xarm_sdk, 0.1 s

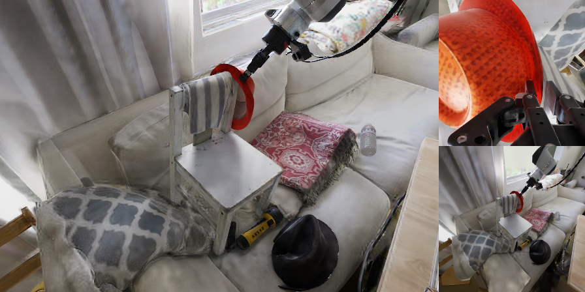R 665 -46 468, 38 63 -68, -47 76 44, 20. Camera 263 537 842, 49 -54 -68, -78 -63 -6
arm.set_servo_cartesian([664.9, -45.9, 468.3, 147.1, 35.5, -169.0])
arm.set_gripper_position(187)

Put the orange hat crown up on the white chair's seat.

arm.set_servo_cartesian([665.0, -46.1, 468.2, 147.1, 35.6, -168.8])
arm.set_gripper_position(181)
